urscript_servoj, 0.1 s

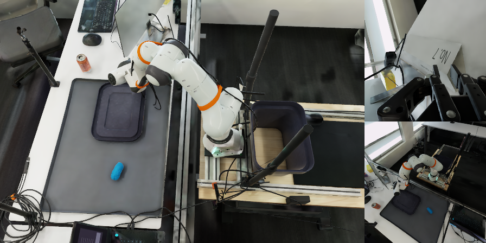R joints -26 49 -7 -99 -67 120 51, -495 -427 37, -72 45 -52, 45 -26 -85, 25. Camera 609 -148 1454, -45 -3 -89, -7 100 0
servoj([-0.4562, 0.8475, -0.1231, -1.7204, -1.1757, 2.0959, 0.8953])
rq_move(183)

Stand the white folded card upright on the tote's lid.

servoj([-0.4522, 0.8755, -0.1295, -1.6931, -1.1833, 2.0960, 0.9182])
rq_move(182)
